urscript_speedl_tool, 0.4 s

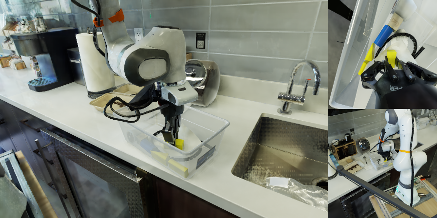R 9 387 525, 1 100 1, 28 -1 96, 30. Camera 419, -3 45 89, 100 6 0

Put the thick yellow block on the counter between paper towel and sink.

speedl(in_tool([-0.025, 0.035, -0.205, 0.00, 0.00, 0.19]), a=5)
rq_move(255)
